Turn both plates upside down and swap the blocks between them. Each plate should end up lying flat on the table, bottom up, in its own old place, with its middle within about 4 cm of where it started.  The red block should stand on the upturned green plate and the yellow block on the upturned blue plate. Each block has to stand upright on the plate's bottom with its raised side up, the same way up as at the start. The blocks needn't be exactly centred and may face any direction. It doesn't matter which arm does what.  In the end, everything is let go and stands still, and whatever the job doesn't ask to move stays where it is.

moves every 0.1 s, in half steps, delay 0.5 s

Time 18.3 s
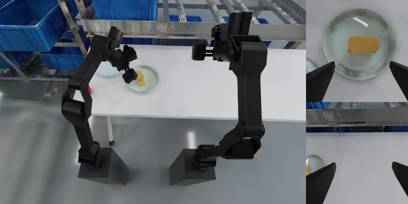C560 R556611372498564577600501501086 L475658382541589519547497412084

L530552509500506500500
L539562514500506500500
L537556514
L531546515
L518528509
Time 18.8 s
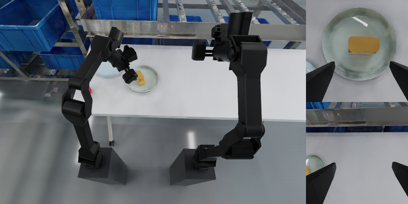C560 R556611372498564577600501501086 L476661383541589518546497411084

L511518506
L504508501500500500461
L502502500500500500461
L500500500500500500475
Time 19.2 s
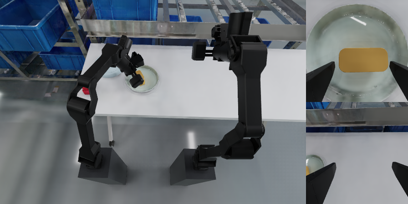C560 R556611372498564577600501501086 L483672385541589517543497410084

L500498500500500500488
L500498500500500500489
L500500500500500500489
L500484500
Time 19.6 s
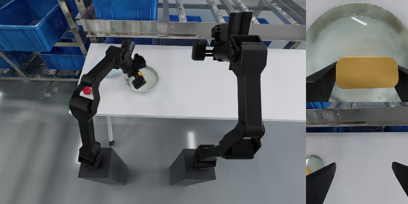C560 R556611372498564577600501501086 L484674386541590517543497410064

L500466500
L480444514500486500490
L458432527500472500490
L425454549500450500490
L407484560500438500490
L396502566500432500490
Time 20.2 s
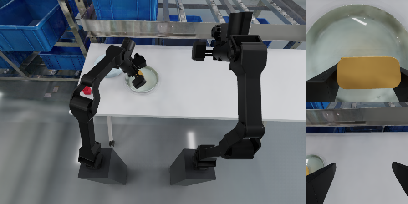C560 R556611372498564577600501501086 L485672386541590517543497410057

L396502566500432500490
L398502566500432500490
L398502566500432500490
L406502558500438500490
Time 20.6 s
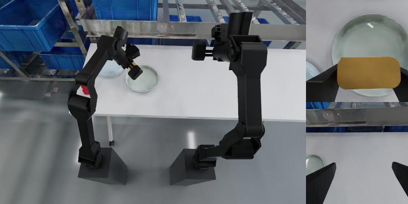C560 R556611372498564577600501501086 L475663393536590526563498422057

L420500552500446500490
L443500536500464500490
L465500522500478500490
L487500508500490500490
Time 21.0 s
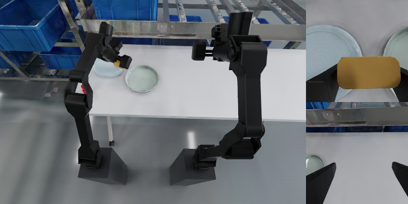C560 R556611372498564577600501501086 L451664408516590541594499466057

L496500503
hold
hold
hold
